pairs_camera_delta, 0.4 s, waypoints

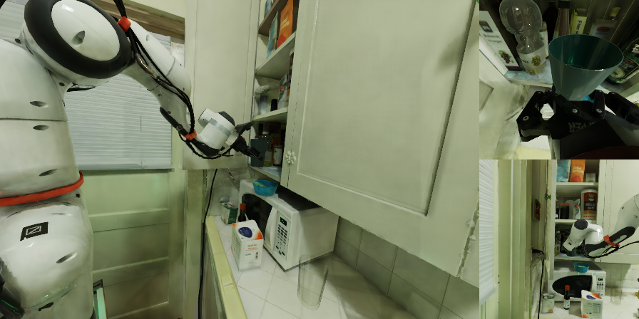R 94 -6 783, 74 53 42, 43 12 -90, 75. Camera 515, 7 -99 -13

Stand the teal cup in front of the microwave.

position x=-16 y=-4 z=-7 rotation rx=+1.4 ry=+0.5 rz=-0.1 grip=-40
